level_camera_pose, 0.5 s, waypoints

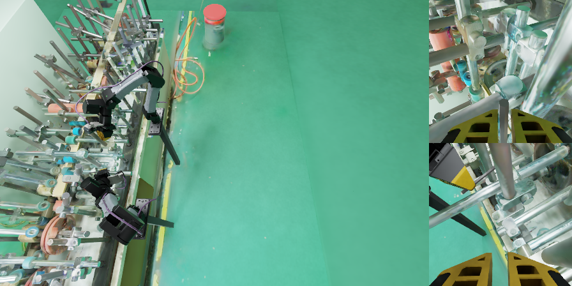R -604 969 481, -24 67 -70, -87 17 46, 7. L -602 1057 321, -34 50 79, 5 85 -52, 6. Camera 2034, 0 91 42, 100 0 0
R349742370476567430413517546007 L350764330466550579505585448006

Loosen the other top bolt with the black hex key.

L349761331467550580506586449000
